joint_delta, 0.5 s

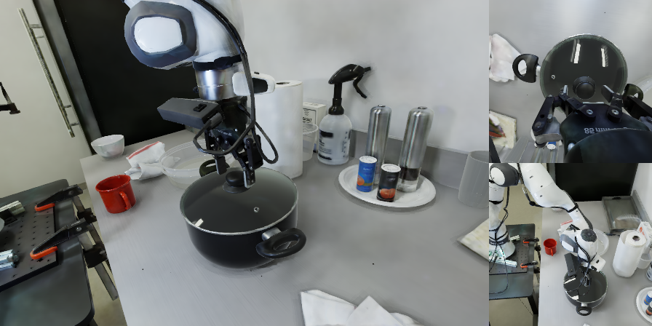R joints -9 24 -23 -122 13 144 -47, 486 -303 147, -1 0 -100, -9 100 0, 82. Camera 256 -669 390, 52 74 -44, 79 -61 -9

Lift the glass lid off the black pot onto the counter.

R495497508497497505502438
